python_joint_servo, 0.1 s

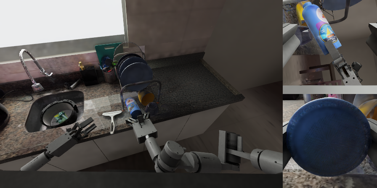R joints 127 -100 -150 -98 -32 83 62, 492 33 160, 87 32 -36, 35 -94 0, 60. L joints 84 43 1 -117 -80 -68 -21, 412 244 184, 72 -69 0, -12 -12 98, 71. Torso joints 15. Base. Camera 106 -1 758, 66 0 -75, 1 -100 1
right.servo_j([2.212, -1.741, -2.618, -1.715, -0.554, 1.452, 1.078])
right.gripper.move(0.060)
left.servo_j([1.469, 0.748, 0.021, -2.047, -1.391, -1.183, -0.359])
left.gripper.move(0.071)
torso.move(0.015)
base.move(0.000, 0.000, 0.000)

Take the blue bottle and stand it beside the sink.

right.servo_j([2.126, -1.601, -2.600, -1.908, -0.489, 1.348, 0.982])
right.gripper.move(0.050)
left.gripper.move(0.073)
